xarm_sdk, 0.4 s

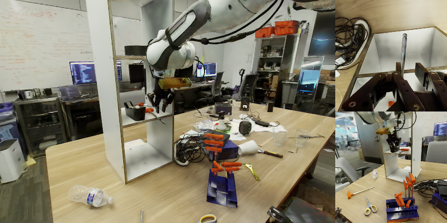R 709 28 370, 21 -2 -98, 10 100 0, 25. Camera 80 429 587, 78 -55 -29, -58 -82 -1
arm.set_servo_cartesian([708.9, 28.0, 369.7, -179.8, 12.5, 174.6])
arm.set_gripper_position(260)

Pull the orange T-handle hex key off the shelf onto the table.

arm.set_servo_cartesian([720.8, 25.2, 339.5, -179.8, 12.6, 174.1])
